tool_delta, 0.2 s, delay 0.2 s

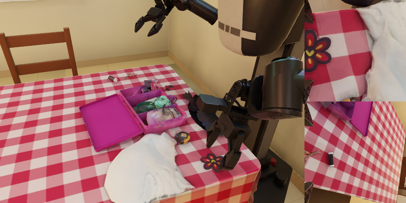R -60 344 1175, -58 58 -56, -69 0 72, 92. L 182 536 507, -31 95 -3, -11 0 99, 92. Camera 546, 0 53 85, 100 0 0

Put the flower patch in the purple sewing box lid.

L495500504500499501500
